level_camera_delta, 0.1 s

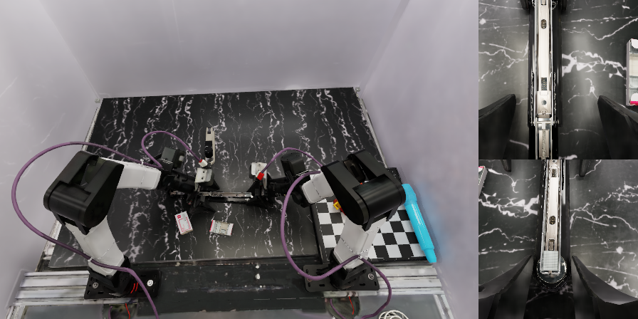R 13 815 384, -92 38 5, 7 2 100, 36. L -99 814 381, 89 45 -10, -8 -5 -100, 81. Camera 835, -2 84 55, 100 2 0

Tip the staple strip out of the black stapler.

R500500500500500500464 L501501510503497501501
